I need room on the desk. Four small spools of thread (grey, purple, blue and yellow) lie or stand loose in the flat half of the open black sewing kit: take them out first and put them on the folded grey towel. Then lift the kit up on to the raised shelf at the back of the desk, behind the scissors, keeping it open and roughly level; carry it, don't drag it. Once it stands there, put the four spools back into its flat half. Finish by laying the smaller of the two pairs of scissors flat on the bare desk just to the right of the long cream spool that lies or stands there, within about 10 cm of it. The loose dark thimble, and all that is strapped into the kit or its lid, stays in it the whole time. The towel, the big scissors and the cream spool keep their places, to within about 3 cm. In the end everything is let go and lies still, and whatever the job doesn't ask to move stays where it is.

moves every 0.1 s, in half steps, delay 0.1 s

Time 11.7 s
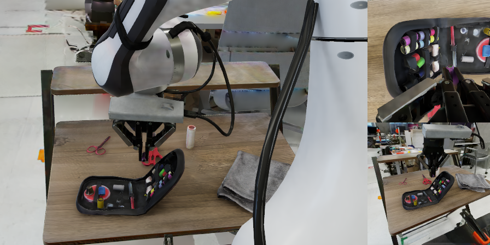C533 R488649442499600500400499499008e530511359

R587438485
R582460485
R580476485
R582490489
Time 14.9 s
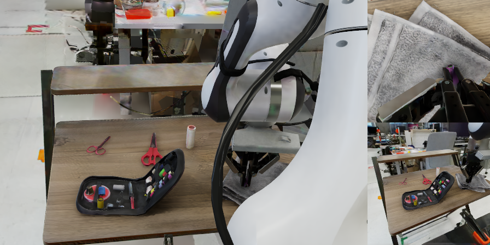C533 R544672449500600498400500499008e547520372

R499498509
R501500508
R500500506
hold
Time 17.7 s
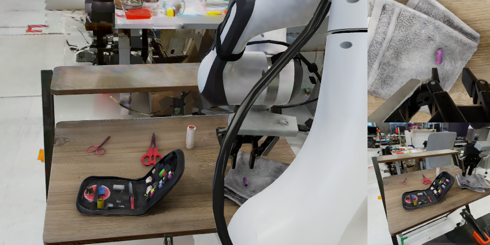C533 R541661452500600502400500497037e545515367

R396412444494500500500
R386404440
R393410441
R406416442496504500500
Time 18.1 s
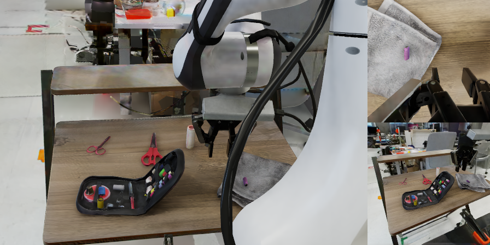C533 R525651449500600502400500494037e541510360

R418426446495504498500
R423442447495504498500
R421452447495504498500
R417462449495502498500
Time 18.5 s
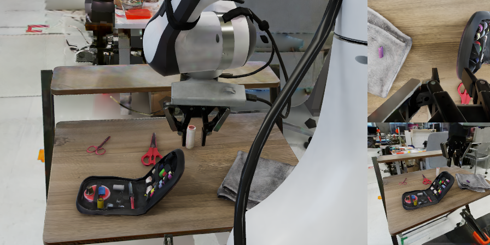C533 R511642445499600502400499494037e537506353

R415476450495502498500
R416488451495502498500
R417496453494502496500
R421510458494502496500
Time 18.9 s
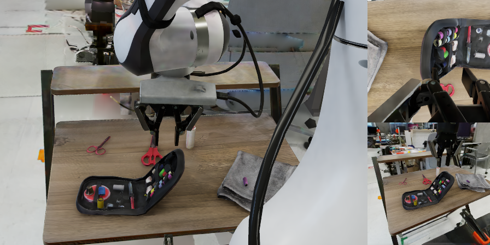C533 R496640440498600502400498492037e534506351

R423524464494502496500
R425538469496502495500
R422546477496502495500
R419550485
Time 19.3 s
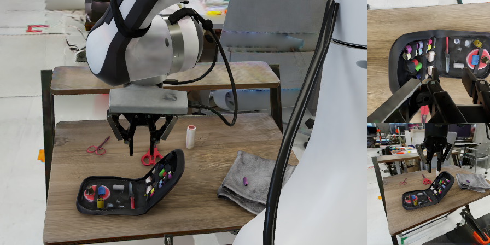C533 R484643434499600500400499491037e530507352

R416552488
R417552492
R418552494501502497500
R429554496
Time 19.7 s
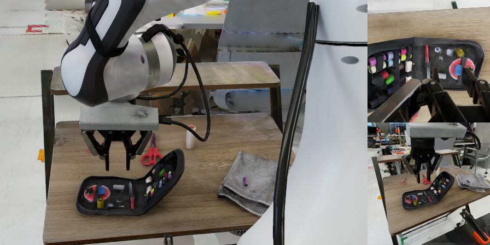C533 R472650431499600499400499491037e525511356

R442558499
R461564505
R478566509
R490550513
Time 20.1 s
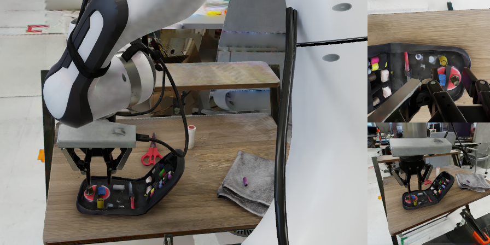C533 R463659428499600499401499490037e520516361

R499544513
R501536513
R500534511
R499528509
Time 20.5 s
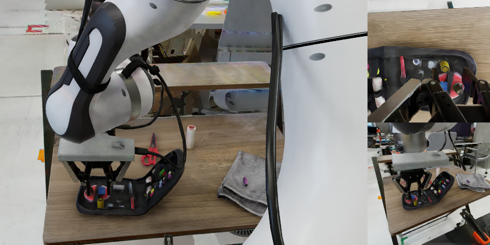C533 R463666429499600499400499490037e518520365

R498524507
R500520506
R500518506
R501518504
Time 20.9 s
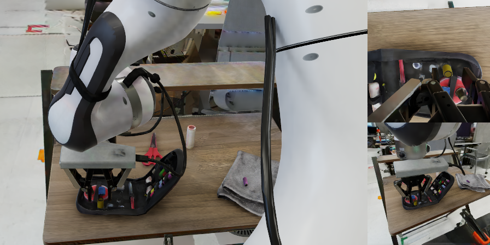C533 R464670429500600499400499490037e517522367

R501520504
R501516504
R500510504
R498504505
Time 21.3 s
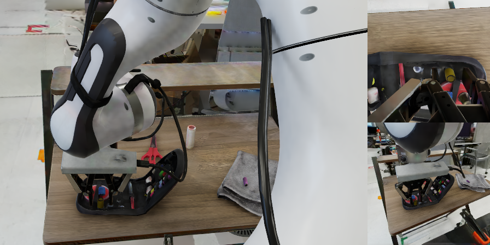C533 R464673429500600499400499490037e516523368

R498500507
R498500507
R500500504
hold
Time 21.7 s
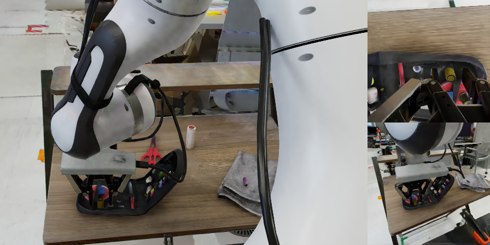C533 R464673429500600500400500491037e516523368

hold
hold
hold
hold
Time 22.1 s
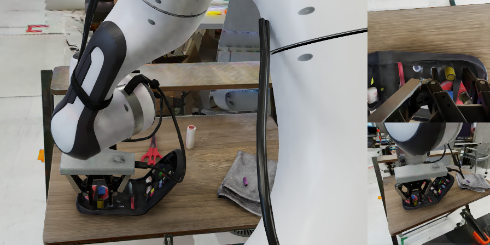C533 R464673430500600500400500492037e516524368

hold
R500500500498498501463
R500500500498498501463
R500500500498498501467
R501500497498498501476
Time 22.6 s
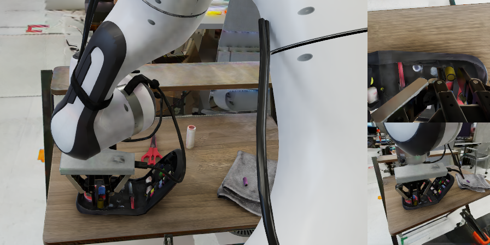C533 R464673430500600500400500492019e516524369

R501498497498498501486
R501498497498498501488
R501498497498498501488
R501498497498498501488
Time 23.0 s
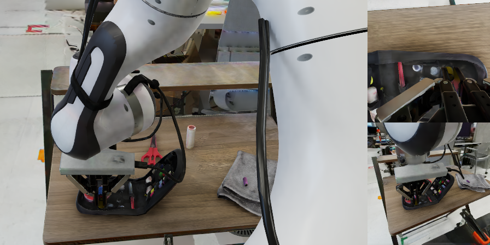C533 R464673430500600500400500492012e516524369

hold
hold
hold
hold
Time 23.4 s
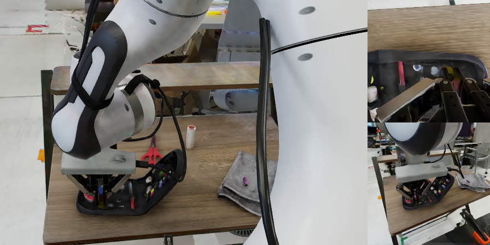C533 R464673430500600500400500491012e516524369

R499476498
R499452498
R504430500
R511414500
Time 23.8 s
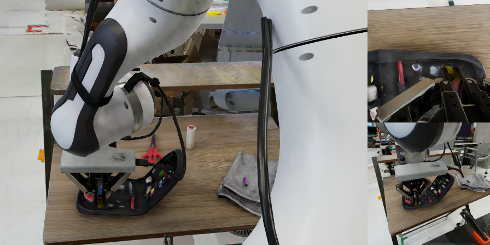C533 R464671430500600499400500491011e517523368

R524408501502504499490
R538410498
R554420494502508499490
R565430491500510500490
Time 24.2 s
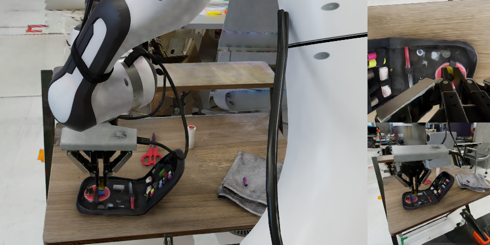C533 R466659433500600500400500492011e521517363

R590426494500512500490
R608420496500514500490
R625412500502516499490
R634406501502518499490
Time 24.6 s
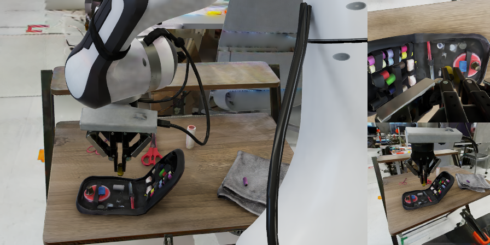C533 R476651434500600499400500498011e526512358

R627420499502518499490
R617434497502516499490
R605450495502514499490
R602470496502514499490
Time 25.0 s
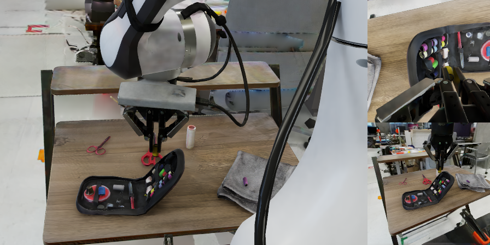C533 R494641438500600499400500506011e533506351

R601484499502514499490
R603492500502514499490
R601504501503514501490
R598512504503514501490
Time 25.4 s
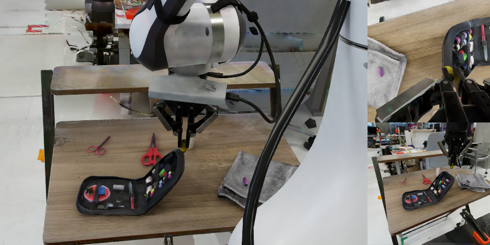C533 R509639439501600498401501512011e537504348

R595518507503514501490
R592526511505514502490
R588534515507514502490
R587544519507514502490
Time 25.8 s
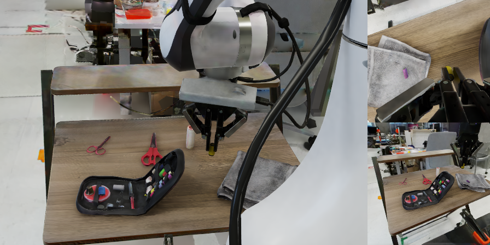C533 R525642440501600497402502519011e540505350

R560536517507510502490
R561538519507510502490
R565538522507510502490
R576540524507512502490
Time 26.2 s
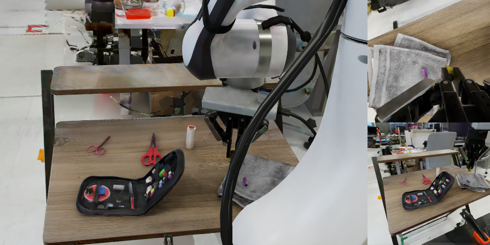C533 R534647441501600497403502524011e542506353

R561532523507510502490
R566534525507510502490
R568536531507512502490
R559530530506510500490
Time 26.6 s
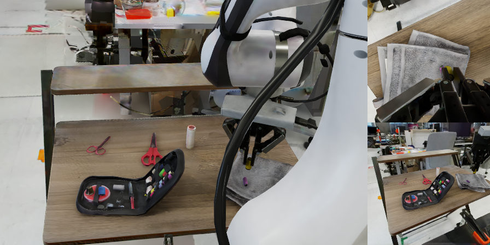C533 R545652442500600497404501529011e545508356

R559538530508510499490
R555544530508510499490
R540536525508508499490
R533540524506506500490
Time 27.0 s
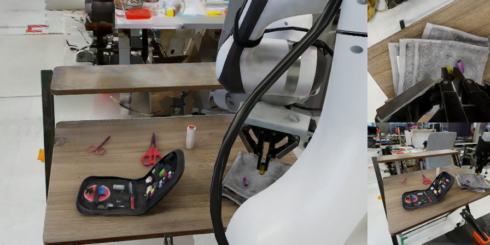C533 R552656443500600497405501532011e547510360

R524540523506504500490
R521540522506502500490
R520536522508502499490
R516532519508502499490
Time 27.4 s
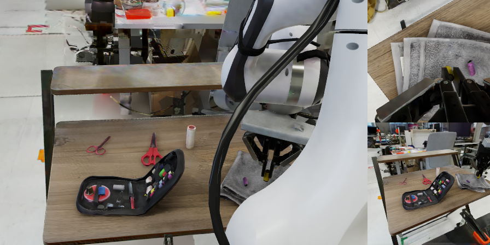C533 R555661444499600496406501534011e548513364

R513528516508502499490
R510524515507502497490
R508524514507502497490
R508522514507502497490
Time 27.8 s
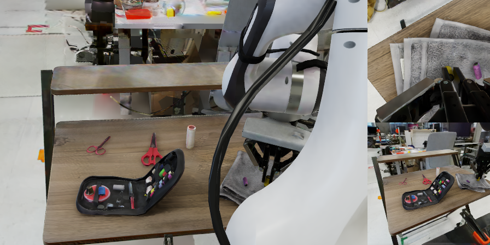C533 R556665444499600497406500534011e548515366

R508522514507502497490
R508516514506502498490
R508510516506502498490
R508504516508502499490
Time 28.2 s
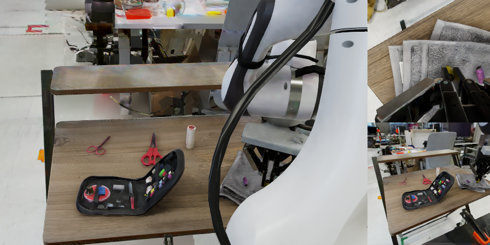C533 R556668444499600496406501534011e549516368

R508502516508502499490
R508502514508502499490
R508502514507502497490
R508502510
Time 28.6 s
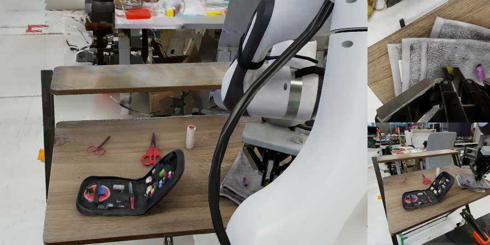C533 R556668445499600498406500534011e549517368

R506502504
hold
hold
R497500497
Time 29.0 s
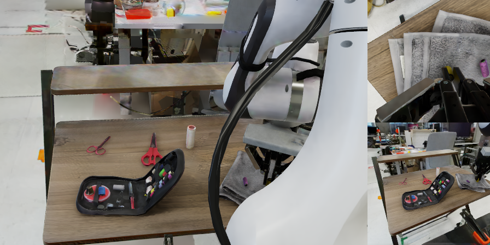C533 R557668446500600500406500535011e549517369

R497500497
hold
hold
hold
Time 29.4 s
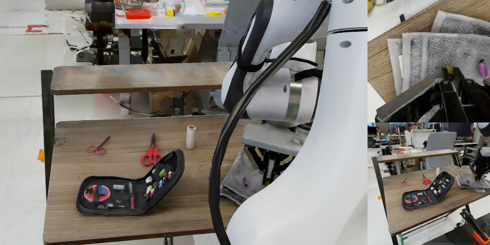C533 R557668446500600500406500534011e548517369

R501498497500500500526
R499498498500500500526
R500498500500500500525
R500498500500500500516
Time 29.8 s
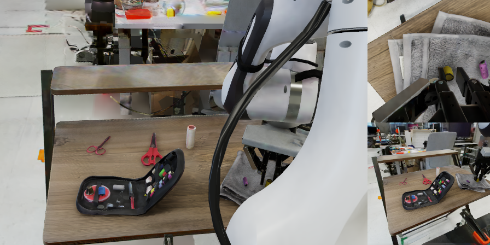C533 R557668446501600500406501534025e548517369

R500498500500500500507
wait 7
R494476500
R489454500
R474436500498508501500
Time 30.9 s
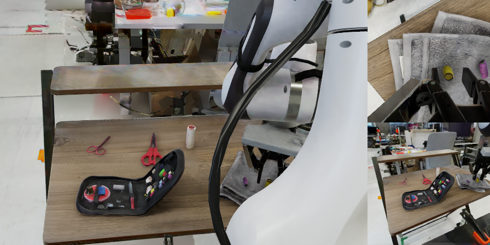C533 R557668446501600500406500534037e548516368

R457426494498514501500
R434428485496522501500
R419434480494528502500
R433452477494522500500
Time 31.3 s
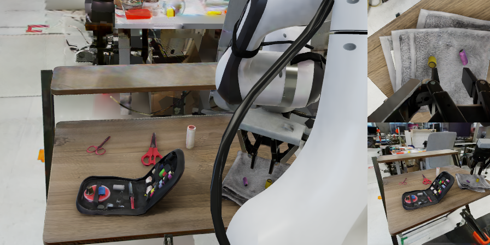C533 R551659448500600503409499541037e546513364

R434456479494524500500
R434456479494528500500
R428454481494532500500
R443460482493526498500
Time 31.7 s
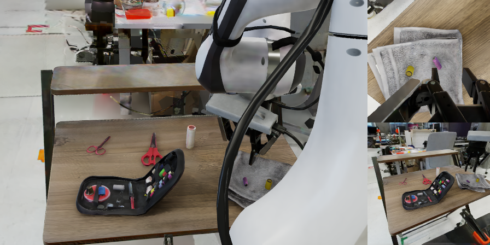C533 R539653448499600502415498553037e542510359

R439458481493526498500
R437456482493528498500
R429450485493532498500
R444458488495524498500
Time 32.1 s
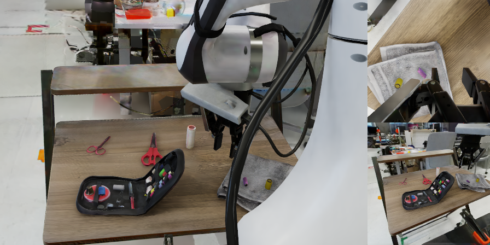C533 R529648447499600502424498565037e539508355

R441458491495526498500
R437460493495528498500
R427458495493532498500
R440464496493524498500
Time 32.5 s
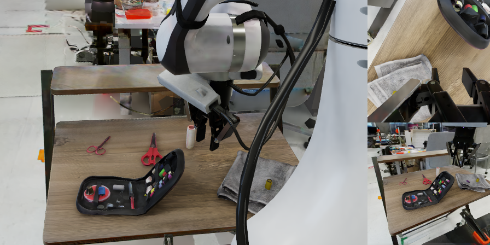C533 R518643446499600502434497575037e537506352

R434474496494526496494
R428482496494528496494
R415488497494532496500
R430492498493524498500
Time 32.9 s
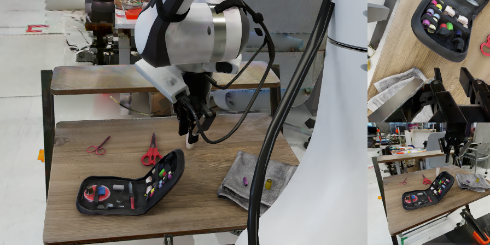C533 R507639445499600503446497584031e534506351

R429510500493524498500
R428526503492528497500
R420540504492532497500
R431538506492524497500
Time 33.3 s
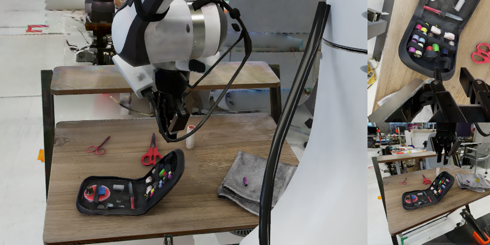C533 R496638444499600503458497591031e531506351

R431548510494524496500
R432556512495528498500
R426566514495532498500
R439556515497524499500
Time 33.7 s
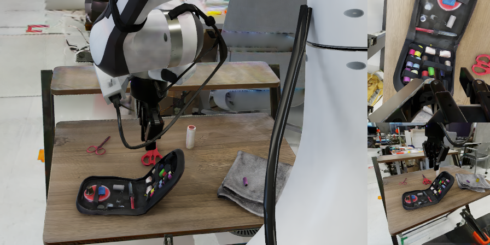C533 R485645443500600500473500596031e525510355

R434562518497526499500
R430566519498528501500
R438558518498526501500
R440564517500524500500
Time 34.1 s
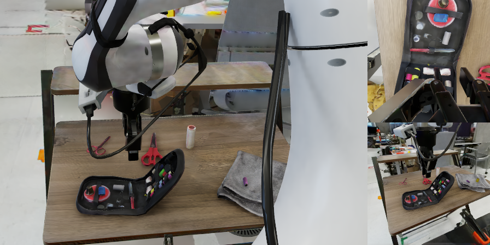C533 R478651443500600500484500599031e521514359

R446570517498524501500
R457578517498518501500
R468582517498512501500
R479566517500506500500
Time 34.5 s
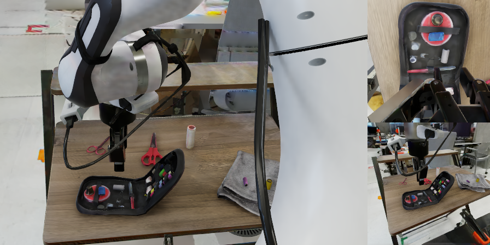C533 R472659443500600500494500600031e516519363

R487562516
R493554516
R494550513
R494544513
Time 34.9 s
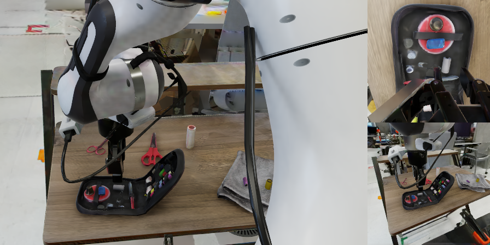C533 R471667444500600500496500600031e513524367

R494540511
R493536509
R493534509
R494532507
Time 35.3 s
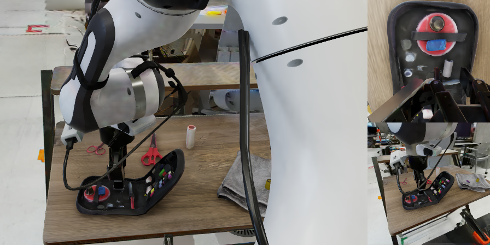C533 R471671444501600500496500600031e512526369

R494532507
R494532507
R494526507
R493522509
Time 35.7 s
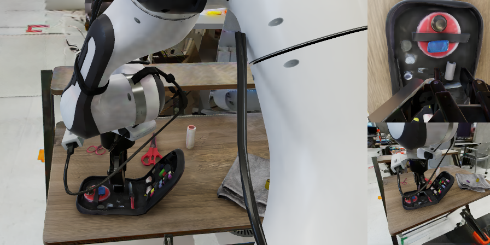C533 R472674443501600500496500600031e512527369

R493518509
R491514510
R493514509
R493514509
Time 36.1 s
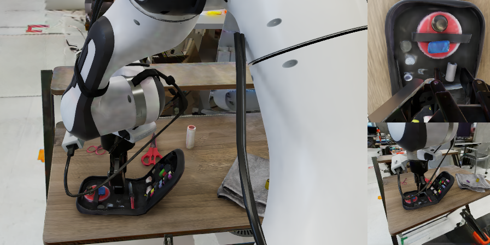C533 R472674443501600500496500600031e511528370

R494514507
R496512506
R497506503
hold
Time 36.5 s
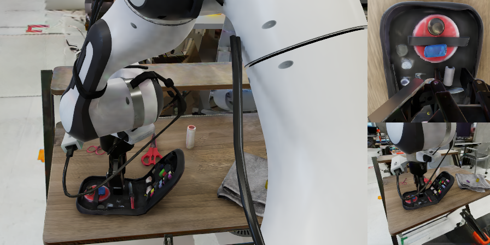C533 R471676444500600500497500600031e510529371

hold
hold
hold
hold
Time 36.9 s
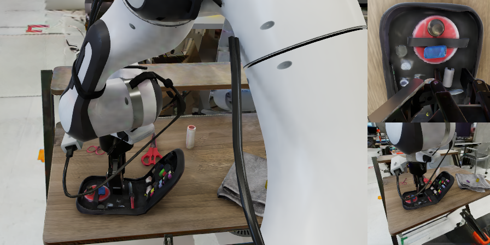C533 R471676445500600500496500600031e510530371

R502500499498500501469
R502500499498500501469
R502500499500500500473
R502500499500500500482
